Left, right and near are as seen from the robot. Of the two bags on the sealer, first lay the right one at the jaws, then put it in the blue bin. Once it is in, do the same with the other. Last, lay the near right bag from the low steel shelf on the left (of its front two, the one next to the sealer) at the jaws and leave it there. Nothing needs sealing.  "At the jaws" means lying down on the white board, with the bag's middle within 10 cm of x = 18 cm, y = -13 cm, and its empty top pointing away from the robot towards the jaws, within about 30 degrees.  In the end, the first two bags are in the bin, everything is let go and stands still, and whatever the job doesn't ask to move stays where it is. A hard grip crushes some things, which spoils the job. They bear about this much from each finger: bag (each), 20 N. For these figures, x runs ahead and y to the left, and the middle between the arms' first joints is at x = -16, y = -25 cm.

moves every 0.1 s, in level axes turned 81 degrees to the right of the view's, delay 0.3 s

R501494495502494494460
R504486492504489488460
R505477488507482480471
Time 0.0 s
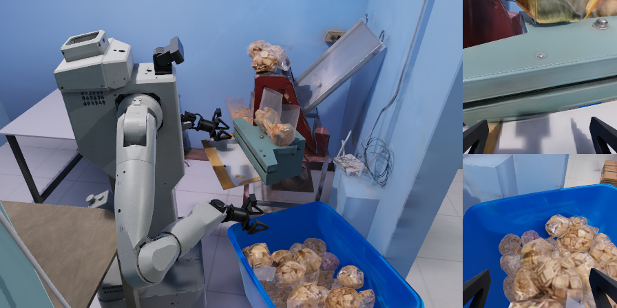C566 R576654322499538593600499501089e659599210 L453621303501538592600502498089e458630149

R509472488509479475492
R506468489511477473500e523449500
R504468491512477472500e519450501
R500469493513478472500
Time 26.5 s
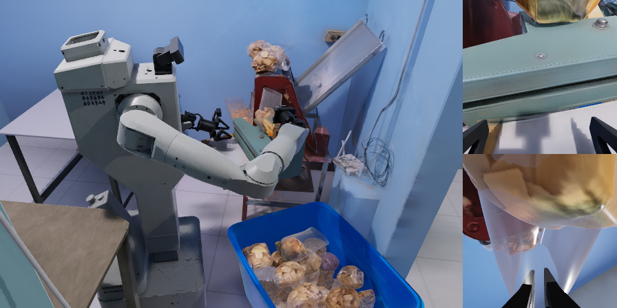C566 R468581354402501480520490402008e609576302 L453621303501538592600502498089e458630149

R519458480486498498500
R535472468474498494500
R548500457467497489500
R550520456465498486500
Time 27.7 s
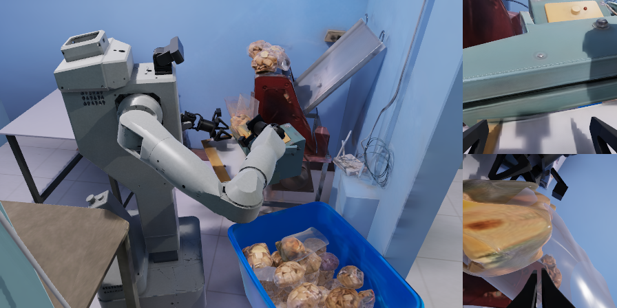C566 R497586315408526471490413452004e643568283 L453621303501538592600502498089e458630149

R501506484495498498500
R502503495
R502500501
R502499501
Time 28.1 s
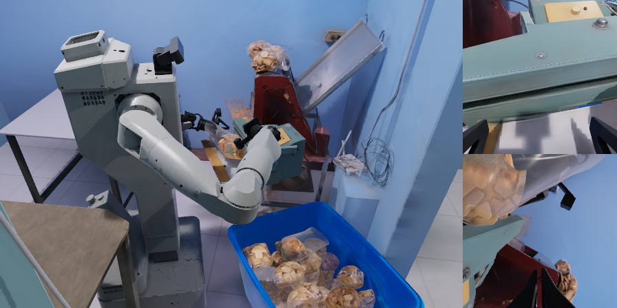C566 R497589313409530471485412455004e645567281 L453621303501538592600502498089e458630149

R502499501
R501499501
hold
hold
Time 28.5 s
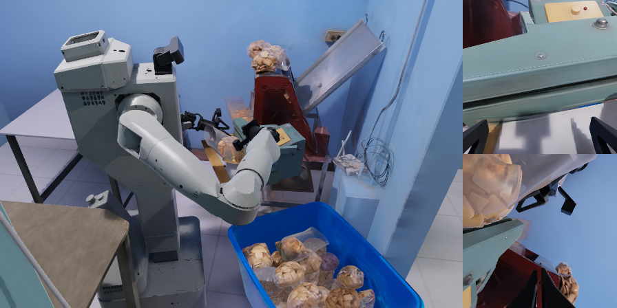C566 R498590312409530471485412456004e645567280 L453621303501538592600502498089e458630149

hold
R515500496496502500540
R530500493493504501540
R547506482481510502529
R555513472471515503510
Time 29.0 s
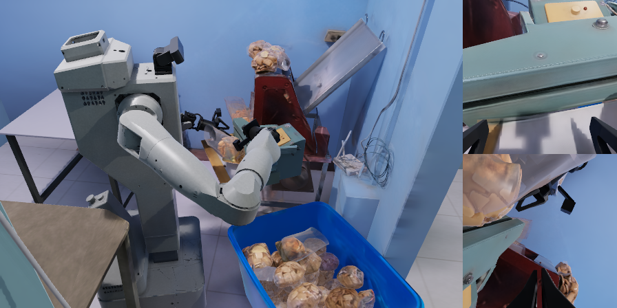C566 R498589312409529471485411457011e646567279 L453621303501538592600502498089e458630149

R553520461463516504500e544498427
R553521456458517506500e541498421
R549524453454516508500e535500421
R546529450451515510500e530499422
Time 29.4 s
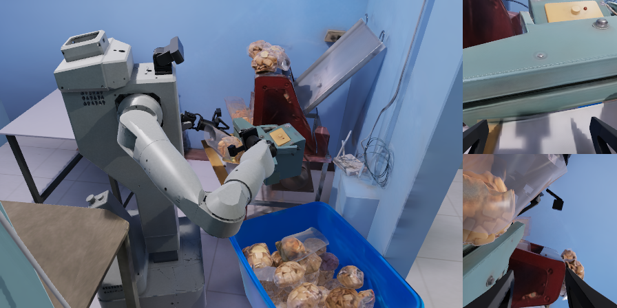C566 R512590306405520476485403480046e657566265 L453621303501538592600502498089e458630149

R538532451454511510500e522501434
R530532453458508510500e515502446
R519529460465505509500e508506462
R511528464470503508500e504509474
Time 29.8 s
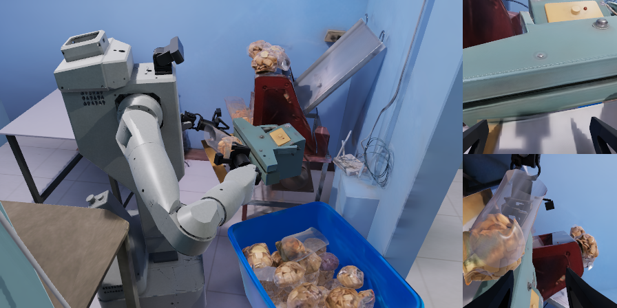C566 R526596294401502487495404527047e667566244 L453621303501538592600502498089e458630149

R505520474480501506500e501508485
R502512484489500503500
R499503494497499501500
R499497500
